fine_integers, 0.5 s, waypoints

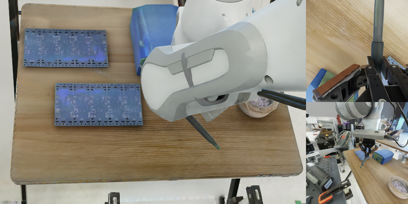R 544 20 104, 0 -2 -100, -64 77 -2, 17. Camera 151 217 859, 45 -17 -87, -6 -98 17
54377,2030,10388,10676,-29492,307,1719

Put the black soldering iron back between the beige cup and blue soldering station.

63804,-10531,11846,1626,-31244,-78,39
